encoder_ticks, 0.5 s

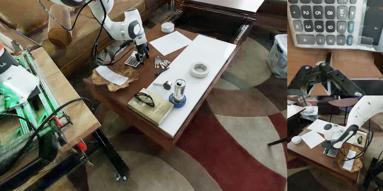R joints 13 94 -2 -55 -17 149 96, 653 120 7, 5 -16 -99, 93 37 -1, 73. Camera 153 -586 715, 33 52 -79, 77 -63 -10
2201,3114,2028,1423,1850,3749,3143,73

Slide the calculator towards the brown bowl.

2201,3140,2030,1463,1855,3737,3139,74
